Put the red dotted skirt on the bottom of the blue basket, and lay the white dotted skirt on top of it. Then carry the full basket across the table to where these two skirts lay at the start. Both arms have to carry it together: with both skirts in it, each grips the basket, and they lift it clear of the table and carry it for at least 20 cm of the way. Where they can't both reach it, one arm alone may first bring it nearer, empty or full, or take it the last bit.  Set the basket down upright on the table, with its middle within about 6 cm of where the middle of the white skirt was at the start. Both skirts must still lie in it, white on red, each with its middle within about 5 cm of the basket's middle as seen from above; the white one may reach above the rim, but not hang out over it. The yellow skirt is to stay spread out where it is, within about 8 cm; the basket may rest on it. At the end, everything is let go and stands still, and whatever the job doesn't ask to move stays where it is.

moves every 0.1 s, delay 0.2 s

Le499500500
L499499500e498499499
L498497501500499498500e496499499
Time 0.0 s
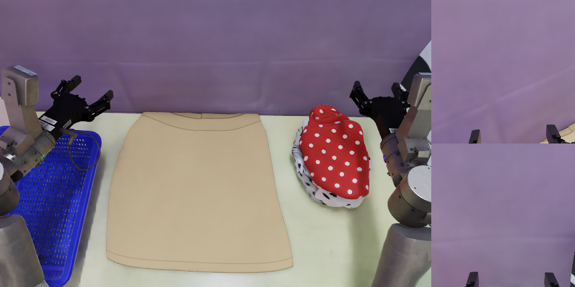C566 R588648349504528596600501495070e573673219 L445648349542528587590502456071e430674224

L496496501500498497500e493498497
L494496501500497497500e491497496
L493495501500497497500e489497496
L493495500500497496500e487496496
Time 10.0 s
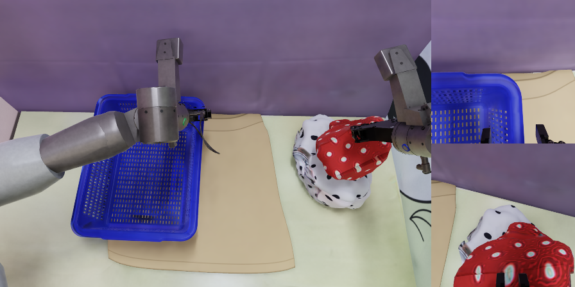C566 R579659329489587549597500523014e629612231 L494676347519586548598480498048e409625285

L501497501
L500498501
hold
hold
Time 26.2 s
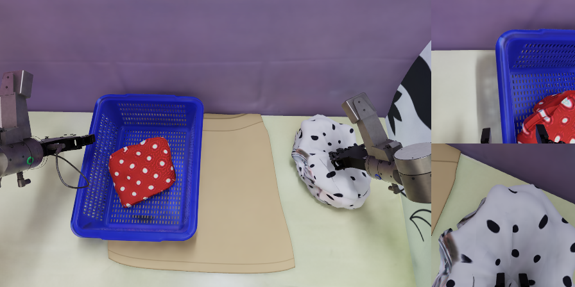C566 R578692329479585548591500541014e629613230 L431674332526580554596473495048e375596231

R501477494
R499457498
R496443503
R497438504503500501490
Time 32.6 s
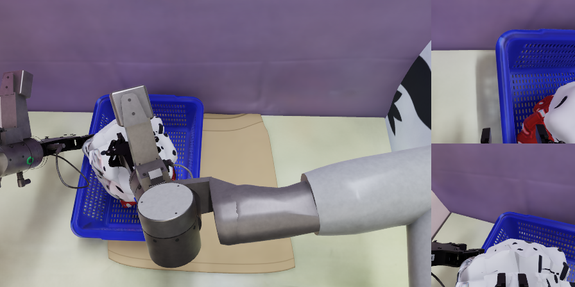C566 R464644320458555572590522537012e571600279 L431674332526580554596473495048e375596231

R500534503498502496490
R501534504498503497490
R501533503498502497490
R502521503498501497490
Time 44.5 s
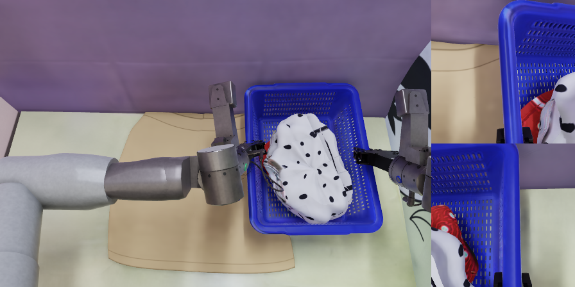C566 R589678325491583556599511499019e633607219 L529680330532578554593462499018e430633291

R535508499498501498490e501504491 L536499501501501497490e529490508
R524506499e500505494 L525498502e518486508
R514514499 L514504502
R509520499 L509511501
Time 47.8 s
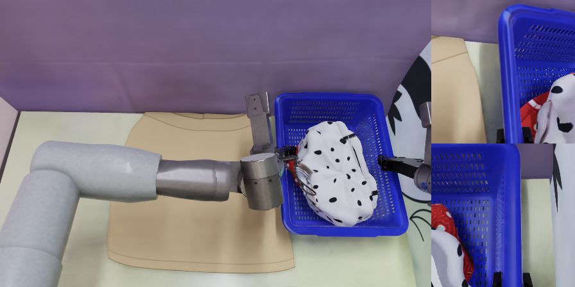C566 R607690325495583555600508498022e633610215 L546689331535576555591460498019e446629295

L498500502
R501498502 L498500503
R501498502 L498500502
R501498501 L498500502
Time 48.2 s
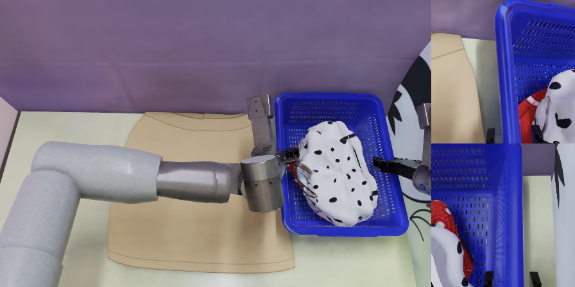C566 R606691324495584554600507498038e633610216 L547690330536576554591459497038e446629295

R500488500 L496489502
R500478498 L494478502
R498463497 L490465502
R496455496 L486459502
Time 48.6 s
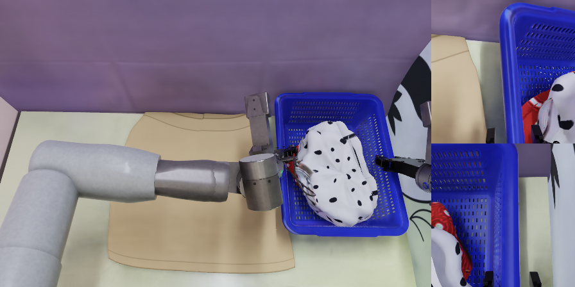C566 R607688324495584554600507498038e633609215 L545687331535576554592460498038e444628295

R496449498 L476458505
R496448497 L468460507
R497468499 L478476505
R498488501 L494490502
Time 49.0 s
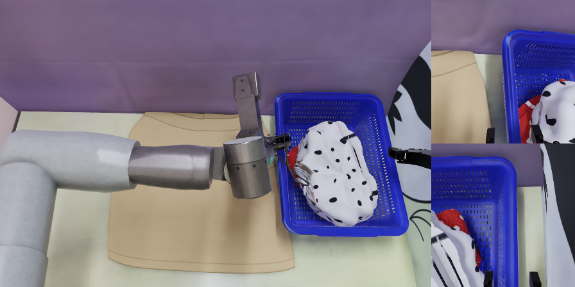C566 R607671322495585553600507497038e634606211 L537673332535577554592460498038e437622297

R497500498 L501499498
R497501498
R497501498
R497501498
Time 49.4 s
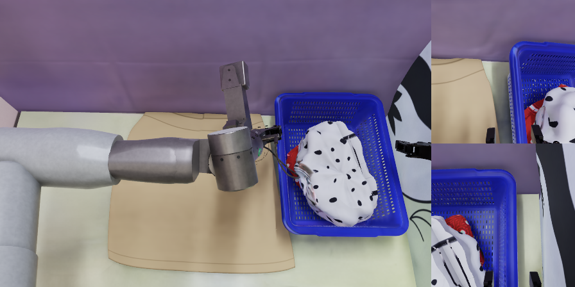C566 R607665323495584555600507497038e634605210 L533668333535576555591459498038e432620297

R498501499
hold
hold
hold
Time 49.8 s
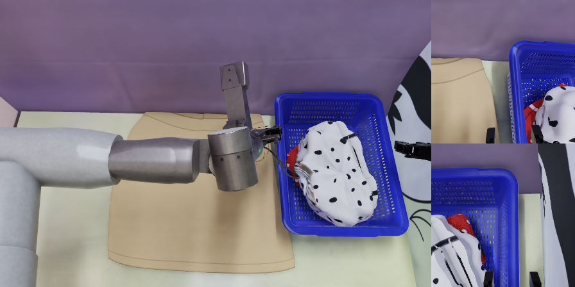C566 R607665322495584555600507498038e634605210 L533668333535576555591459498038e432619297

hold
hold
hold
hold
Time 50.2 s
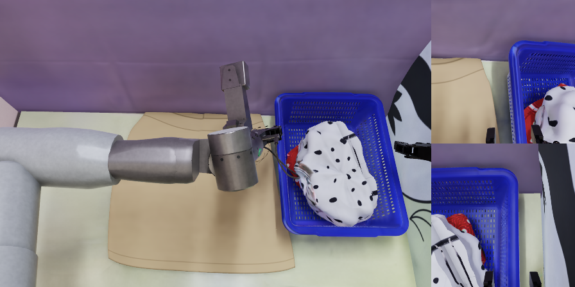C566 R606665322495584554600507498038e634605210 L533668333535576554591459498038e432619297

hold
hold
hold
hold
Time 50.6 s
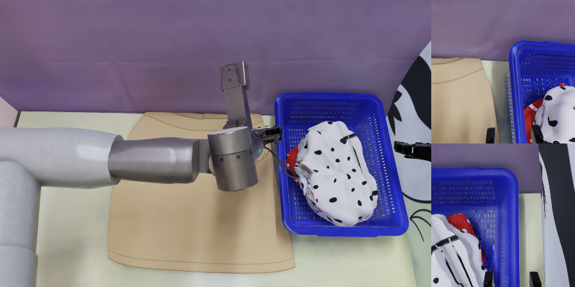C566 R606665322495584554600507498038e634605210 L533668333535576554591459498038e432619297

hold
hold
hold
hold
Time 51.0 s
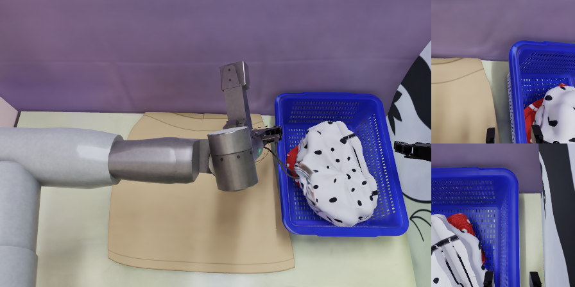C566 R606665322495584554600507498038e634605210 L533668333535576554591459498038e432619297

done
